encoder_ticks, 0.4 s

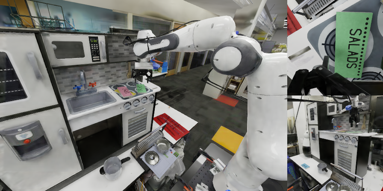R joints 9 22 -8 -83 -1 110 32, 695 19 577, 8 -5 -100, 52 85 0, 87. Camera 79 524 907, 66 -58 -48, -63 -77 6
2149,2301,1961,1099,2041,3298,2414,87

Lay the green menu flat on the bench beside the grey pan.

2150,2302,1961,1054,2040,3343,2427,88
